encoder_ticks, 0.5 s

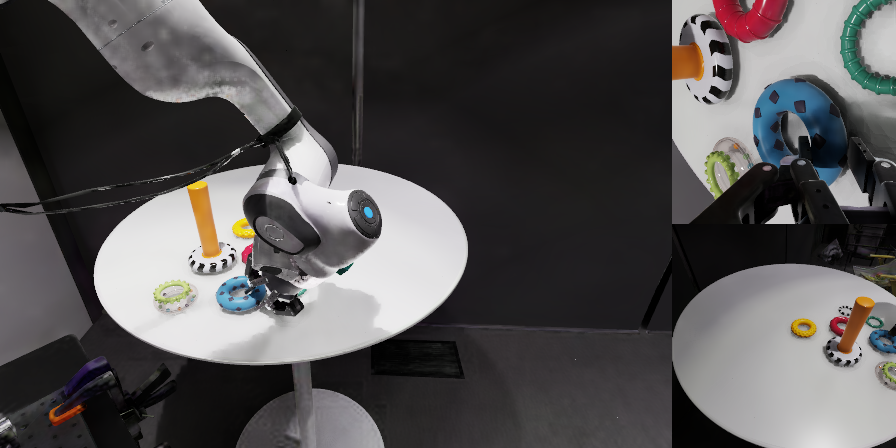R joints 7 28 -20 -126 56 116 116, 469 41 24, -13 67 -73, 14 -72 -69, 33. Camera 170 -488 518, 60 62 -50, 71 -70 -1
2133,2363,1826,615,2685,3362,3369,33

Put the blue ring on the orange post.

2136,2367,1826,612,2687,3369,3366,0
